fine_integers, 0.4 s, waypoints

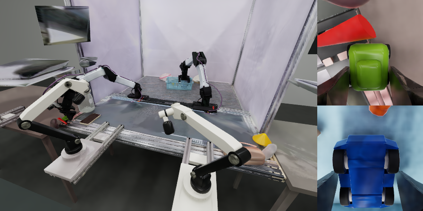R 400 -69 22, 33 6 -94, 19 -98 0, 74. L -502 614 20, -39 30 -87, 34 92 17, 46. Camera -1119 -234 550, 85 25 -46, 29 -96 0
40012,-6930,2158,-30534,-2867,-5297,7367,-50244,61422,1991,-4111,-26385,-3450,4568

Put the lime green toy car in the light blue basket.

39812,-7025,1883,-30609,-2741,-5145,7500,-50526,61516,2601,-4060,-26204,-3624,59
